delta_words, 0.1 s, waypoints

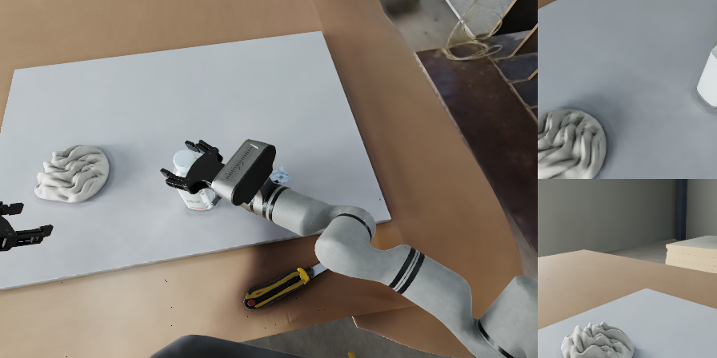R -159 514 297, -82 26 51, 53 0 85, 62. L -388 499 177, 28 83 48, 84 3 -54, 63. Camera 708, 0 89 45, 100 0 0

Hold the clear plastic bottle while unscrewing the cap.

R right 1 down 16 tipaway 0 open 1
